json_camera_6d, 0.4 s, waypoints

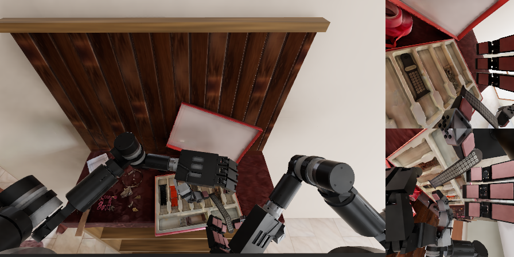R 111 326 607, -4 76 65, -98 9 -17, 27, tips -24 92 162, -32 122 151, -40 139 124, -38 158 99. L 79 232 680, 39 91 -15, -87 31 -38, 61, tips -24 -98 158, -21 -160 172, -27 -183 149, -27 -200 119. Base. Camera 741, 0 -69 -73
{"right": {"position": [0.111, 0.326, 0.607], "rotation": [0.184, 0.648, -0.739, -0.982, 0.089, -0.166], "gripper": 0.027, "thumb": [-0.024, 0.092, 0.162], "index": [-0.032, 0.122, 0.151], "middle": [-0.040, 0.139, 0.124], "ring": [-0.038, 0.158, 0.099]}, "left": {"position": [0.079, 0.232, 0.680], "rotation": [0.297, -0.279, -0.913, -0.871, 0.313, -0.379], "gripper": 0.061, "thumb": [-0.024, -0.098, 0.158], "index": [-0.021, -0.160, 0.172], "middle": [-0.027, -0.183, 0.149], "ring": [-0.027, -0.200, 0.119]}, "base": [0.000, 0.000, 0.000]}

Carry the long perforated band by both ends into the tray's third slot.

{"right": {"position": [0.111, 0.326, 0.607], "rotation": [0.184, 0.648, -0.739, -0.982, 0.089, -0.166], "gripper": 0.027, "thumb": [-0.023, 0.092, 0.162], "index": [-0.031, 0.122, 0.151], "middle": [-0.040, 0.139, 0.124], "ring": [-0.038, 0.158, 0.099]}, "left": {"position": [0.088, 0.232, 0.679], "rotation": [0.300, -0.278, -0.913, -0.874, 0.303, -0.380], "gripper": 0.054, "thumb": [-0.024, -0.098, 0.158], "index": [-0.024, -0.154, 0.168], "middle": [-0.031, -0.177, 0.144], "ring": [-0.031, -0.193, 0.115]}, "base": [0.000, 0.000, 0.000]}
